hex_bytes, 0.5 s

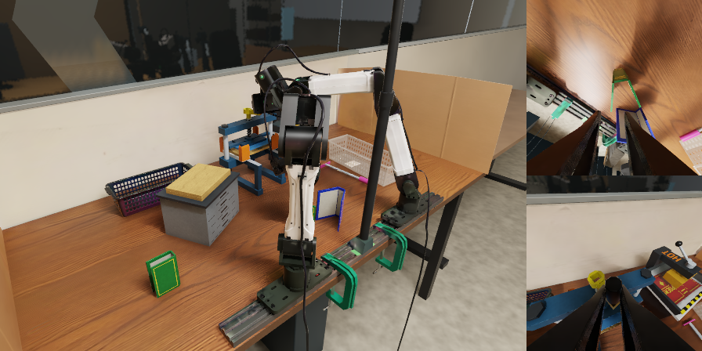R -17 335 1164, -36 34 87, 93 2 38, 18. L 122 496 837, 1 100 0, 12 0 99, 33. Camera 646, 0 47 88, 100 1 0

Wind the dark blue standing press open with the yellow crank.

80780F7FB7F9815808FFF800800800800800800A62
